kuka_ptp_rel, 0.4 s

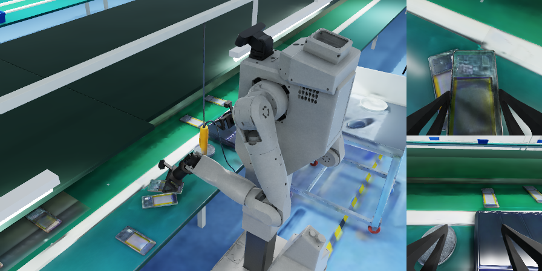R joints 32 -4 -3 126 -5 -27 0, 438 -258 163, 93 -3 -38, -3 -100 0, 89. L joints -24 1 -5 -119 33 44 -48, 415 244 57, 57 30 -77, 46 -89 0, 80. Camera -552 1298 1316, 48 -67 -56, -82 -58 0

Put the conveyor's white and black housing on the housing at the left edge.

R: GRIP(89.2)
L: PTP_REL {A1 -0.06, A2 0.17, A3 -0.05, A4 0.60, A5 -0.01, A6 -0.60, A7 0.23}
L: GRIP(38.7)
